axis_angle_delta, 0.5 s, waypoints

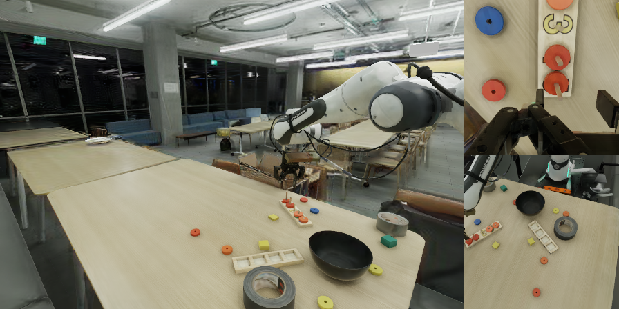R 684 -285 99, 3 2 -100, 57 82 3, 56. Camera 189 554 508, 69 -68 -26, -71 -71 -1

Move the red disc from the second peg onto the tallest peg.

position: -2.3 1.1 -6.5; rotation: -0.52 0.85 -0.10 2.4; gripper: 5.6
